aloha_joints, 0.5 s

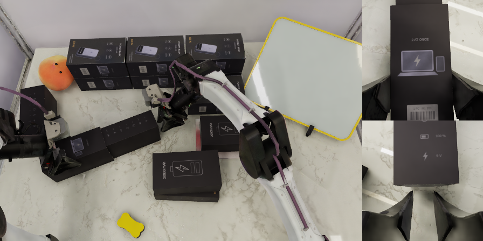R joints 31 150 136 -65 -53 -75, 393 69 51, -33 75 -58, 92 39 -2, 29. L joints 25 95 58 -56 54 93, 291 309 84, 30 -75 -58, -92 -38 2, 75. Camera -14 -11 850, 46 2 -89, 1 -100 -2
[0.431, 1.661, 1.017, -0.984, 0.936, 1.631, 0.86, 0.533, 2.626, 2.370, -1.140, -0.924, -1.316, 0.34]

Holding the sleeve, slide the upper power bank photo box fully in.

[0.442, 1.692, 1.012, -0.984, 0.950, 1.668, 0.85, 0.571, 2.619, 2.324, -0.995, -0.987, -1.212, 0.33]
